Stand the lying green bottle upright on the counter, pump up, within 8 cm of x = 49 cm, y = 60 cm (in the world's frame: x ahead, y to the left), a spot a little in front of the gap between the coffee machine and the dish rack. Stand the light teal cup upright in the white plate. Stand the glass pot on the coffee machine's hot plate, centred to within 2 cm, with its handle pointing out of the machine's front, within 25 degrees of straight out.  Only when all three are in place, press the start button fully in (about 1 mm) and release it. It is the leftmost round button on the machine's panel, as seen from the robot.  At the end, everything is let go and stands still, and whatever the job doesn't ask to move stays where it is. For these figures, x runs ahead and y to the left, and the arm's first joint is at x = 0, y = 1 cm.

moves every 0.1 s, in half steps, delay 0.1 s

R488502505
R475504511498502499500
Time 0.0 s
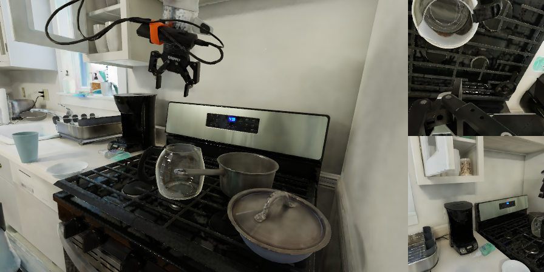C512 R474502404486595529404479521087e398424301

R441512524497504501495
R411516537495506502495
R374520553495510502494
R350522563496512500500
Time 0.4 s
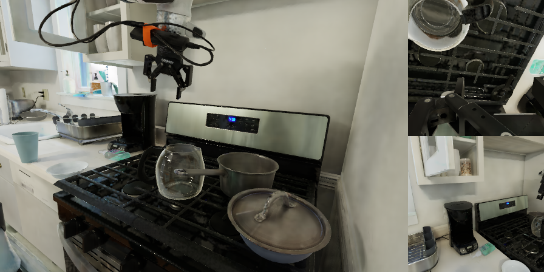C512 R467504407485596525405479522082e397424301

R335524566497512501493
R330526566497514501500
R332526562496514503493
R335528561496514503500
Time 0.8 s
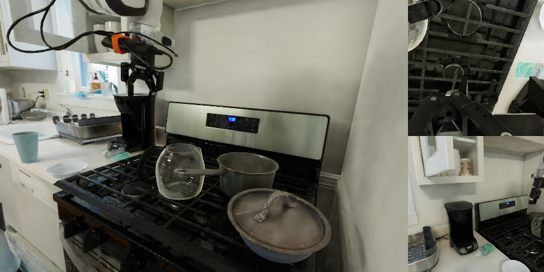C512 R443509418486597521406480527074e394425300

R337528562496514503492
R338528565496516503500
R338530568495516504493
R339532570494516503500
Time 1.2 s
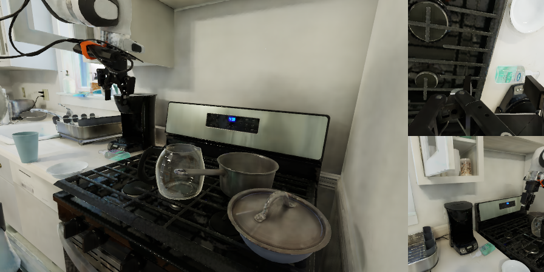C512 R418513427487597519407481532066e392424302

R342534574493514505492
R341532579493514505500
R340530585492514507492
R337528587492514507500
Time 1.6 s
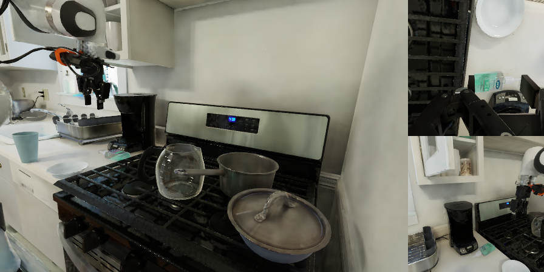C512 R394518435488598516409482538057e391423309

R335528591492514507494
R334528593490514506500
R342528590490512506493
R350528588491512504495
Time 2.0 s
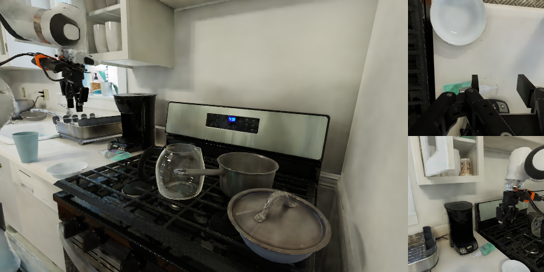C512 R369522445486598513412482544050e392423322

R373526580492512502495
R391524572492510502500
R421516559495508502500
R443510548496506503500
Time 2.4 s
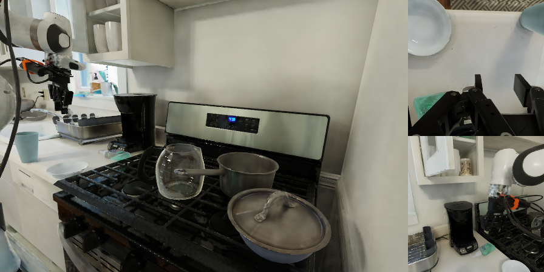C512 R350527453485598510414482548044e392424337

R469504535
R484498525
R493496517
R496494511
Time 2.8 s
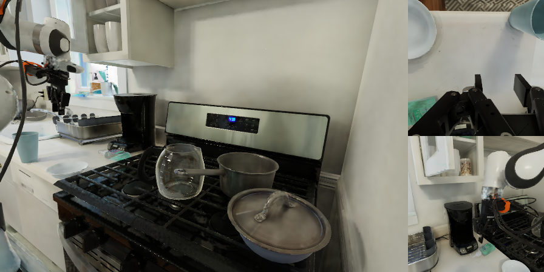C512 R345528457484598509415482549044e393426344

R497494510
R498494508
R496496507
R496498503
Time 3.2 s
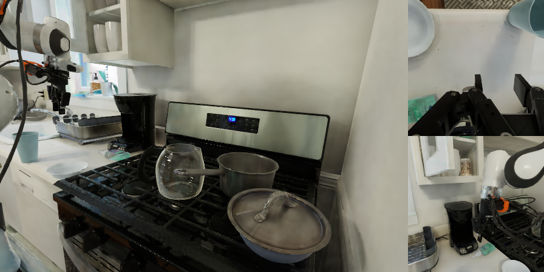C512 R345527458484598510415482550044e393426344

hold
hold
R502500497
R502500497
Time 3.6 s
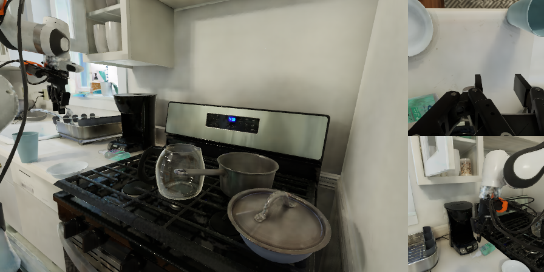C512 R344527459485598509415482550044e393426345

hold
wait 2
R490506497
R478512494499500497500
R446528486
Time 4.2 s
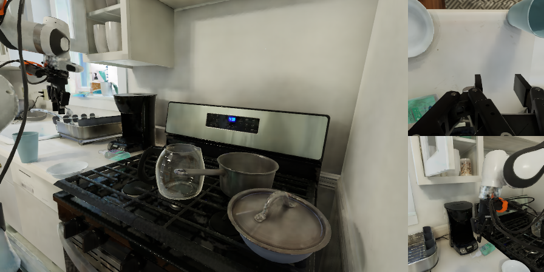C512 R344528458485598509415483550044e393426345

R417542481497500496500
R392556476
R378562480499500497500
R386560487
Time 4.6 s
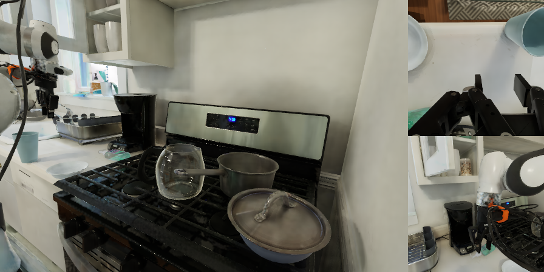C512 R333533454488599506415487550044e391428348

R396556493
R422542500
R442532504503502504500
R466518508
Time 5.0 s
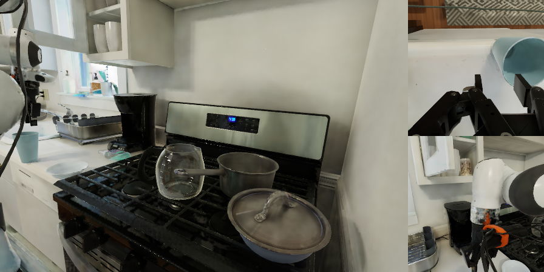C512 R319541450490599505414489550044e388431354

R480508512
R487502511
R490500510
R492500507
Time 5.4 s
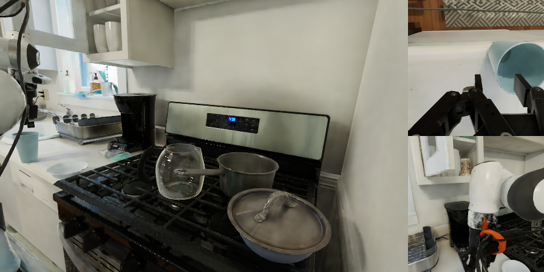C512 R317542451490599505415489551044e387432357

R492502507
R493502505
R496504503
hold
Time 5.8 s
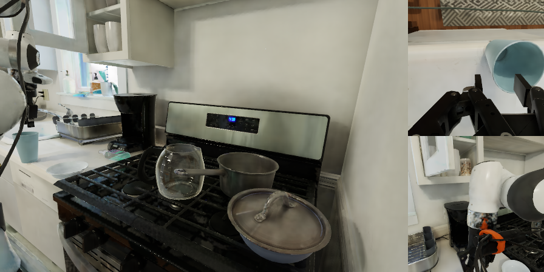C512 R316542452489599506415487551044e387432357

hold
hold
R504500497
R504500497
R504500497
R504500497
R504500497
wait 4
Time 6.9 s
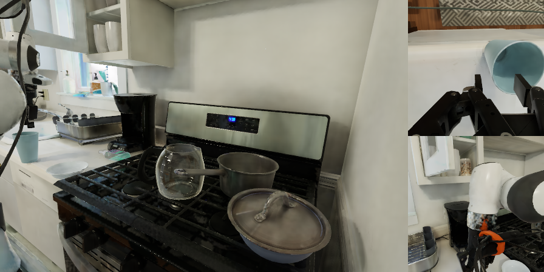C512 R316543452488599506415487551044e387432357

hold
hold
hold
hold
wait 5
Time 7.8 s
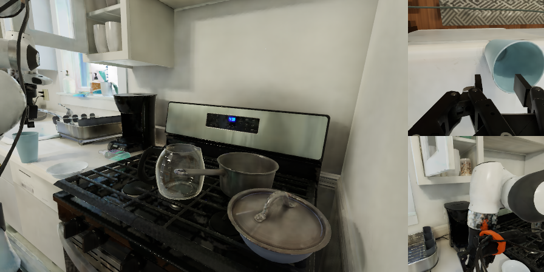C512 R316542452488599507415487551044e387432357

hold
R497512501
R497522501
R494548503
R490572506
R486584508
R482588511
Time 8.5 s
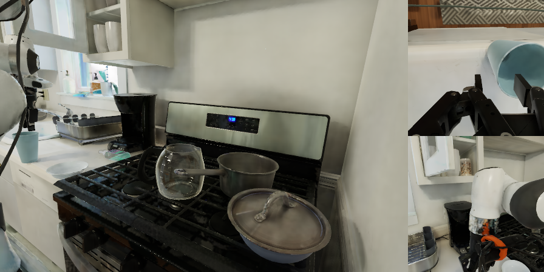C512 R316547451489599507415487550044e387433358

R482572513
R483558514
R486536513
R489520512
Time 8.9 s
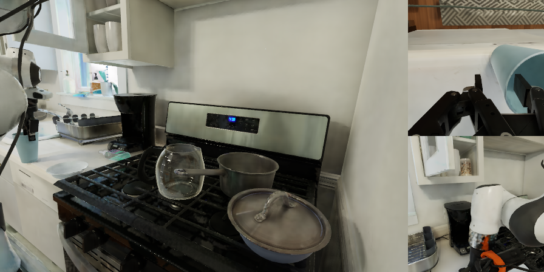C512 R316557451489599507415487550044e386436363

R489510512
R490506510
R490506510500500500460
R490506510498500499460
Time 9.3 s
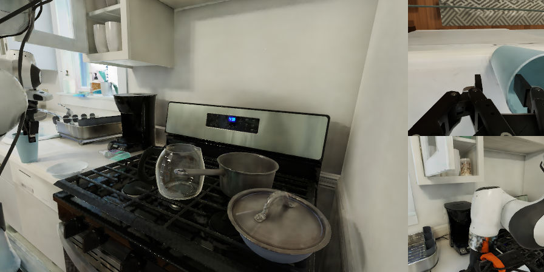C512 R315558451489599507415487550042e386436364

R490506510498500499460
R491506511497502501469
R496506507497500501478
R498504503498500499488
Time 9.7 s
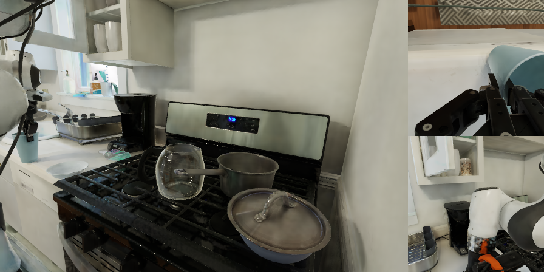C512 R314559452489599507415486550008e385437365

R501502498498500499495
R503502495498500499495
R503502495498500499495
R503502495
R503502495
R503502495
R503502495
R503502495
R503502495
R503502495
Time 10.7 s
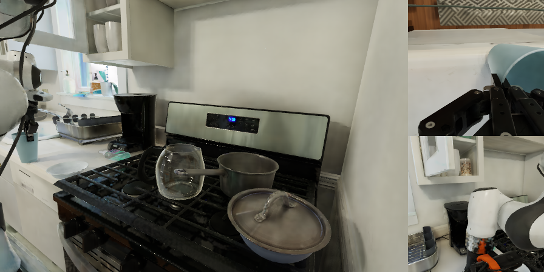C512 R314559453489599507415487551004e385438366

R503502495
R503502495
R502502497
R503488495
R505474496
R514442492
R519410490502502501495
R544394479503508504496
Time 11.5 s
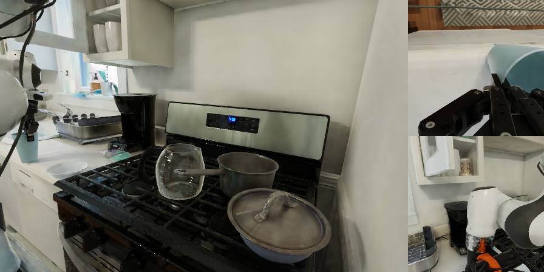C512 R315558452490599505415489551004e386437364

R565390465504512505496
R607416440506520506496
R640444418505526503495
R663466401506530501495
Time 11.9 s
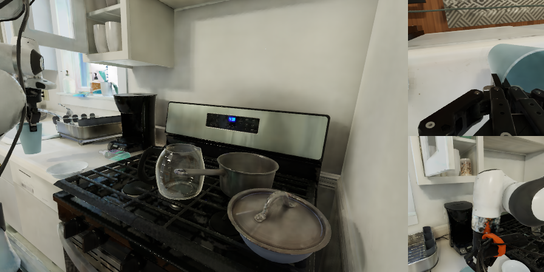C512 R324546449490599504420489559004e388431354

R674476398509532500496
R676478399512532502495
R676476402515534502495
R668478408517532503496
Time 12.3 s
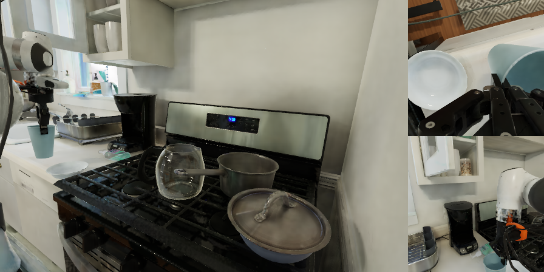C512 R347546435492600502430493571004e391424335

R660478415518530501495
R629492433517522503496
R603506450517516503496
R569514470517508503495
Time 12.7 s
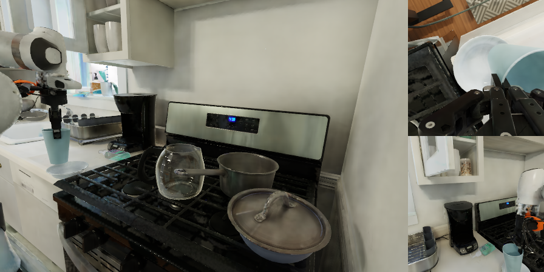C512 R369546422493600504442493581004e392422318

R546518487515504502495
R527508501515502502495
R516496509514500503495
R510488515514500503495
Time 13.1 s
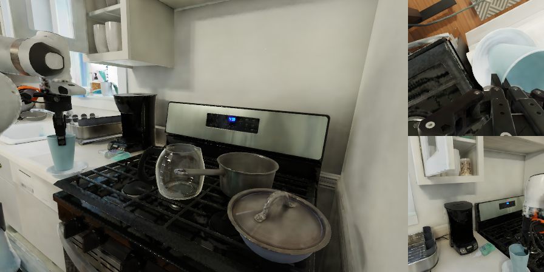C512 R375550417494600505445492583004e392423313

R509484517514498503495
R509484517514498503495
R509484517514498503495
R509486512511500501495
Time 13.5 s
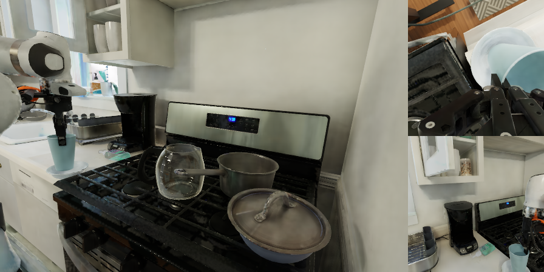C512 R375550418493600507444490583004e392423313

R509490505507500499495
R504494500
hold
hold
